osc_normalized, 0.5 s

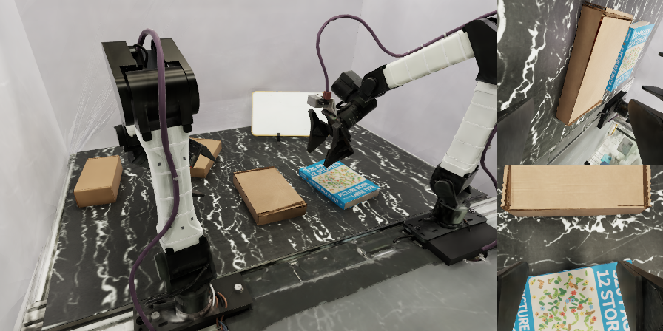R 263 -104 115, 2 83 -56, 100 -4 -2, 87. L 301 203 88, 33 -71 -62, 27 -56 79, 88. Camera -352 336 506, 80 -31 -51, -36 -93 0

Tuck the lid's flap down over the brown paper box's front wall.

done
